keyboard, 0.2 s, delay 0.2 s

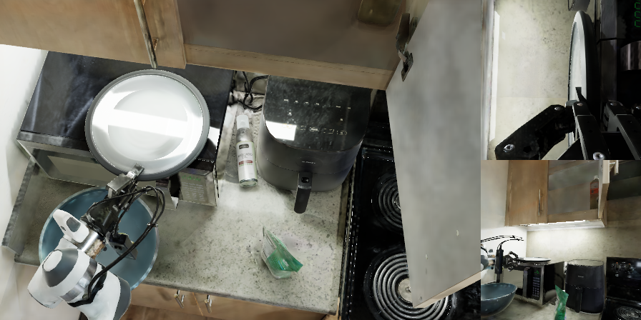R -233 1231 488, 54 0 84, 2 100 -1, 15. Camera 1532, 0 92 39, 100 0 0

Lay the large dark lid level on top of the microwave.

> x15
